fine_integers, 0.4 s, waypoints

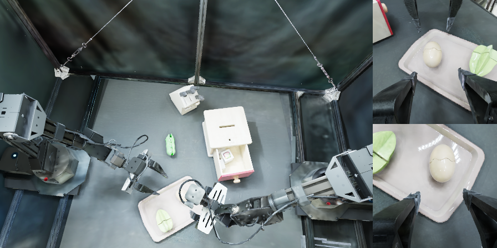R -88 -34 57, 21 50 -84, 93 -38 1, 55. L -39 92 76, -32 -85 -42, -94 35 0, 56. Camera -199 5 940, 42 2 -91, 9 -100 2
-8767,-3417,5657,-22761,-15388,-6812,5462,-3927,9169,7596,11937,-17157,7608,5580

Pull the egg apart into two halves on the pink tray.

-8537,-3307,6327,-22544,-15416,-7091,5534,-3915,9183,7571,11956,-17152,7600,5480
